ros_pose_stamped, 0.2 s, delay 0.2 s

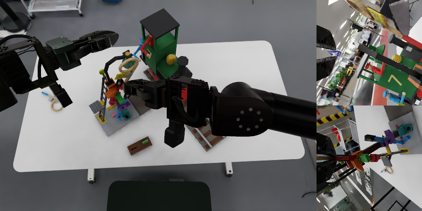R 458 87 318, 48 70 -52, -50 71 49, 8. L 555 117 417, 61 -75 -24, 64 65 -41, 14. Camera 161 -12 856, 39 1 -92, 0 -100 -1
right_pose: {position: {x: 0.4576, y: 0.0870, z: 0.3185}, orientation: {x: -0.155, y: 0.859, z: 0.345, w: 0.344}}
right_gripper: {position: 0.0076}
left_pose: {position: {x: 0.5549, y: 0.1166, z: 0.4175}, orientation: {x: 0.174, y: 0.769, z: -0.379, w: 0.485}}
left_gripper: {position: 0.0140}

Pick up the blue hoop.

right_pose: {position: {x: 0.4693, y: 0.0936, z: 0.3173}, orientation: {x: -0.155, y: 0.860, z: 0.344, w: 0.344}}
right_gripper: {position: 0.0000}
left_pose: {position: {x: 0.5549, y: 0.1166, z: 0.4175}, orientation: {x: 0.175, y: 0.768, z: -0.379, w: 0.485}}
left_gripper: {position: 0.0144}
